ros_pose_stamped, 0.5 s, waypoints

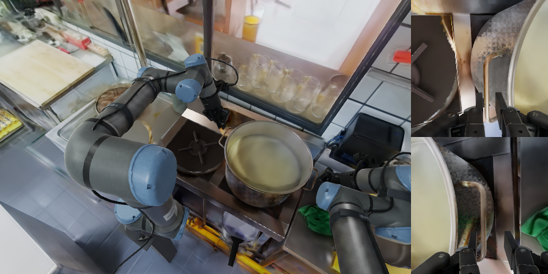R 446 -252 225, 18 42 -89, -1 -90 -43, 32. L 472 201 249, -1 -42 -91, -2 -91 42, 16. Camera -88 -62 1006, 50 31 -81, 53 -85 0
right_pose: {position: {x: 0.4461, y: -0.2516, z: 0.2255}, orientation: {x: -0.971, y: 0.027, z: -0.088, w: 0.219}}
right_gripper: {position: 0.0319}
left_pose: {position: {x: 0.4716, y: 0.2014, z: 0.2490}, orientation: {x: 0.976, y: -0.011, z: -0.001, w: 0.217}}
left_gripper: {position: 0.0160}

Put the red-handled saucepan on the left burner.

right_pose: {position: {x: 0.4464, y: -0.2525, z: 0.2307}, orientation: {x: -0.971, y: 0.027, z: -0.089, w: 0.220}}
right_gripper: {position: 0.0318}
left_pose: {position: {x: 0.5205, y: 0.3496, z: 0.2792}, orientation: {x: 0.978, y: 0.108, z: 0.016, w: 0.177}}
left_gripper: {position: 0.0155}
